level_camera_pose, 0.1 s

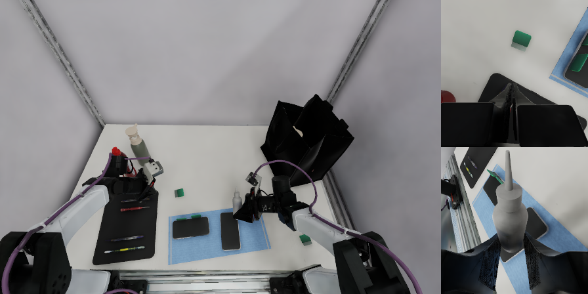R 79 753 286, -89 41 20, 42 58 70, 34. L -245 752 369, 57 71 41, 59 0 -81, 0. Camera 842, 2 79 62, 100 -2 0
R520688321411541520542558570034 L439688342557571541559500419000

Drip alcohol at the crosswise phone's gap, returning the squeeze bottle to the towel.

R523687326406526523531535588000
